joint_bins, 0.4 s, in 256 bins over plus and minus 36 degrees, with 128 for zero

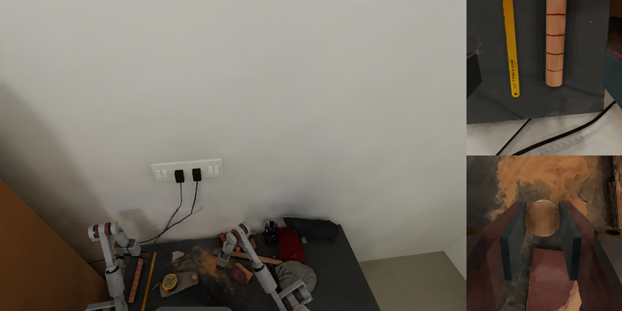R joints 135 -97 -121 -87 25 120 -23, 407 -36 67, 7 13 -99, 91 -41 1, 23. L joints 53 88 81 106 6 -143 13, 399 351 113, 0 0 -100, -1 100 0, 78. Camera -46 -63 1275, 70 -2 -72, 0 -100 2

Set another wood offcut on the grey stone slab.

138 116 112 143 139 119 132 37 128 128 128 128 128 128 128 254
